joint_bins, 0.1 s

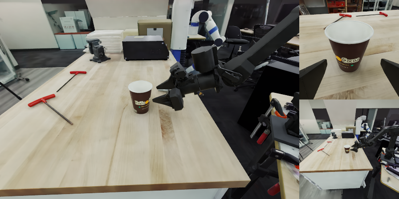R joints 21 104 49 33 -1 -1, 461 182 79, 86 35 -38, 38 -93 1, 86. Camera 255 547 334, 46 -69 -56, -84 -55 -1

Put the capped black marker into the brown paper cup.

120 124 150 83 125 120 254
